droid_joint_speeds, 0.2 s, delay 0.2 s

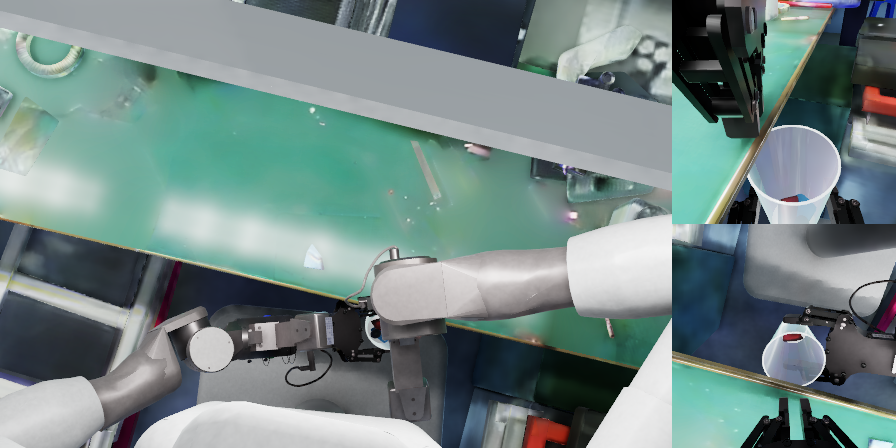R joints 89 30 -127 -124 -25 -1 62, 217 -87 20, 3 0 -100, -17 98 -1, 10. L joints 3 31 61 -85 -6 -17 -18, 188 -88 -70, 18 -94 -31, -98 -19 1, 56. Camera 151 -20 1113, 15 2 -99, 10 -99 0

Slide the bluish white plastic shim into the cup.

[0.02, -0.36, 0.11, 0.40, 0.23, -0.16, -0.03, 0.78, 0.02, 0.13, -0.04, -0.03, -0.06, -0.07, -0.03, 0.38]
